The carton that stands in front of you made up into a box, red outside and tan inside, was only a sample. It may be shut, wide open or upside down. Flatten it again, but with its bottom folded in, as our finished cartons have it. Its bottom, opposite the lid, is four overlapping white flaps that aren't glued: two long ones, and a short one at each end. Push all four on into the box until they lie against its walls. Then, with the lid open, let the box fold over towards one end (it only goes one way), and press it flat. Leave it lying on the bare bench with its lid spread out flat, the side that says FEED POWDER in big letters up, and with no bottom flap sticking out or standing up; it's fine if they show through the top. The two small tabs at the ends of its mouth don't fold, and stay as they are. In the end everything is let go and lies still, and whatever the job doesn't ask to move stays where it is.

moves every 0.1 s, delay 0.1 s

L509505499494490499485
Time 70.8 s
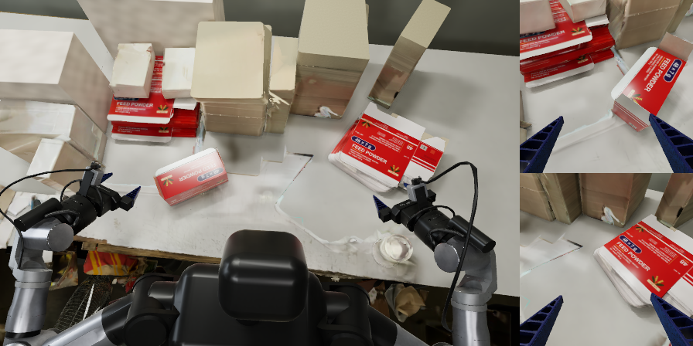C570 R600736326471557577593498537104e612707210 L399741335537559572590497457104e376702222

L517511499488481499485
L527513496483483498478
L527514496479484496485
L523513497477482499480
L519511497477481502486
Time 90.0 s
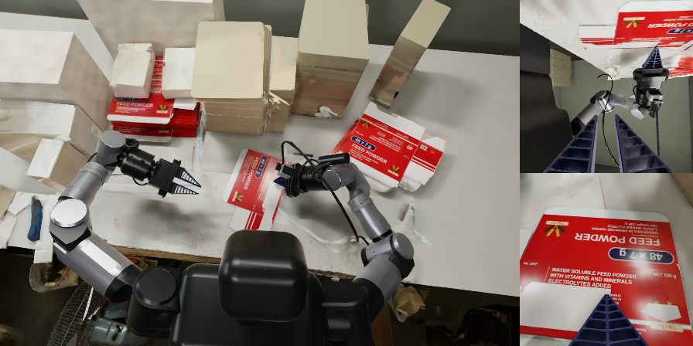C570 R515789349427566517523500597000e592736278 L455751329585542470533500594023e388699291

R500506499
R500506500
R500506499
R500506499
R500507499
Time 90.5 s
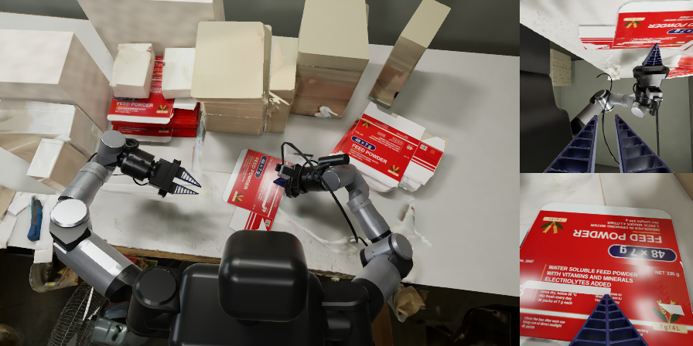C570 R515791349427566517523499597000e591737277 L455751329585542470533500594023e388699291

R500500500500500500500
R500500500
hold
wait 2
R502481500500500500514
R503461500500500500506
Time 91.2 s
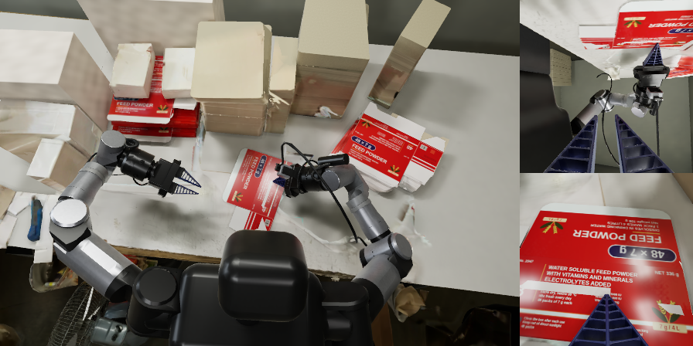C570 R515790349427566517523500597002e592737277 L455751329585542470533500594023e388699291

R519456501501500501511
R535463499501499501507
R548473500501500500522
R550476500501500500517
R553479499500501500525
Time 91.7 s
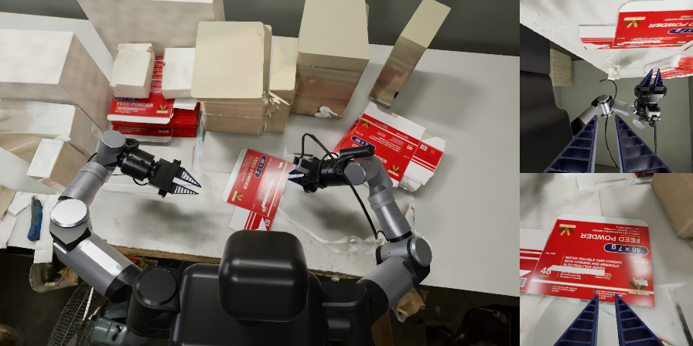C570 R530772348427566517522499598024e600728275 L455751329585542470533500594023e388699291

R553478500500501500518
R553479500499501500525e510490493
R553478500500501500518e488519502
R531486501500502501509
R508492502500502503500
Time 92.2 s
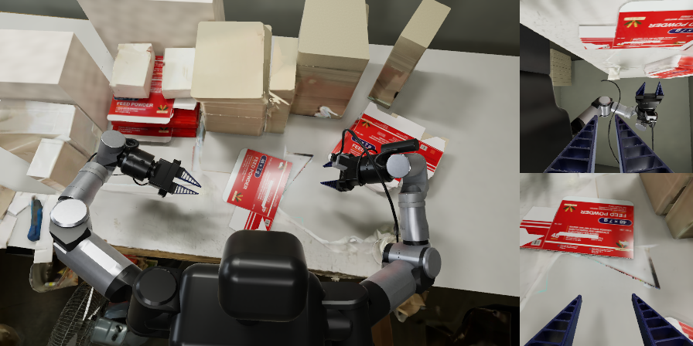C570 R556762347428567517522499598061e604726272 L455751329585542470533500594023e388699291

hold
hold
hold
hold
hold
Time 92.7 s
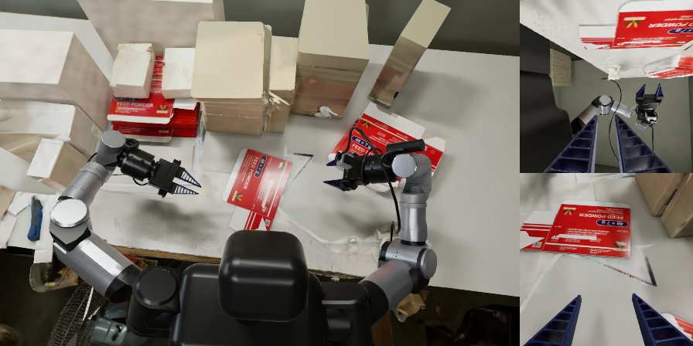C570 R557761347427566517523500597061e602728273 L455751329585542470533500594023e388699291

hold
hold
hold
hold
hold
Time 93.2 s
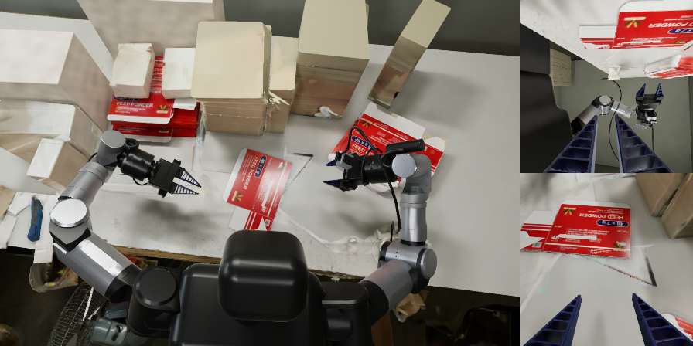C570 R557761347427566517523500597061e602728273 L455751329585542470533500594023e388699291

hold
hold
hold
hold
hold
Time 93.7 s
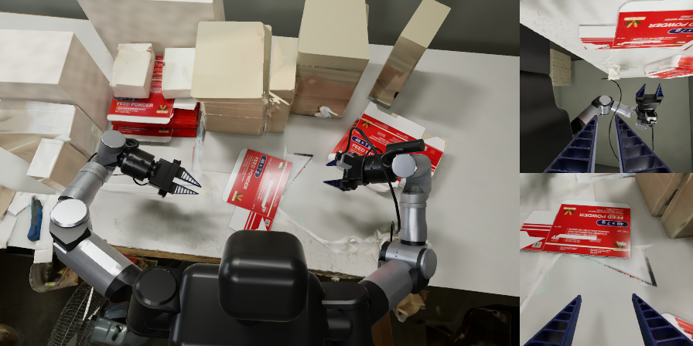C570 R557761347427566517523500597061e602728273 L455751329585542470533500594023e388699291

done
